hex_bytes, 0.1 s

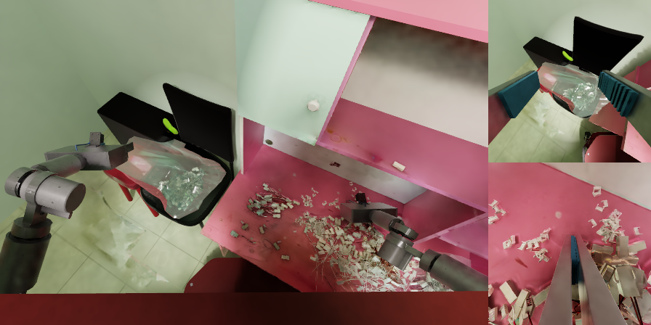R 401 824 340, -2 82 58, 100 0 2, 0. L -376 554 406, 0 67 74, 100 -1 2, 74. Base. Camera 845, 0 84 54, 100 0 0

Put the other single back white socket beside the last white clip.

8038098078018017F5FFF800800800800800800000800800800
